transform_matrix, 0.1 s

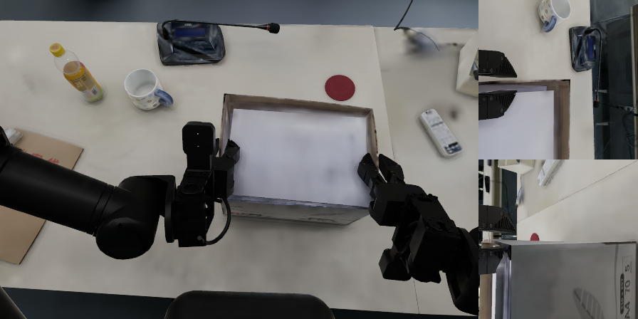R 376 -273 201, 77 -6 -64, 7 100 -1, 21. L 409 51 203, 69 -6 -72, -7 -100 1, 20. Camera 149 -10 848, 33 4 -94, 2 -100 -3
right matrix: -0.640 0.072 0.765 0.376 0.041 0.997 -0.060 -0.273 -0.768 -0.008 -0.641 0.201; gripper: 0.021
left matrix: 0.722 -0.072 0.688 0.409 -0.047 -0.997 -0.055 0.051 0.690 0.008 -0.724 0.203; gripper: 0.020

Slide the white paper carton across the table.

right matrix: -0.631 0.081 0.771 0.375 0.044 0.997 -0.068 -0.279 -0.774 -0.009 -0.633 0.201; gripper: 0.020
left matrix: 0.725 -0.078 0.684 0.405 -0.054 -0.997 -0.056 0.047 0.686 0.004 -0.727 0.201
